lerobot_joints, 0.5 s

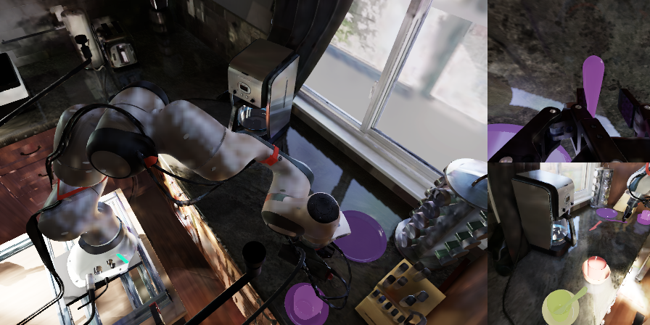R joints -37 26 -4 -111 20 141 -79, 503 -397 29, 17 8 -98, -40 92 1, 38. Camera 107 -614 915, 37 54 -76, 82 -57 0
{"j1.pos": -36.9, "j2.pos": 25.9, "j3.pos": -4.1, "j4.pos": -110.9, "j5.pos": 20.0, "j6.pos": 140.6, "j7.pos": -79.3, "grip.pos": 44}

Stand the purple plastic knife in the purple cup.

{"j1.pos": -37.3, "j2.pos": 28.2, "j3.pos": -3.6, "j4.pos": -109.9, "j5.pos": 20.8, "j6.pos": 142.5, "j7.pos": -80.5, "grip.pos": 44}
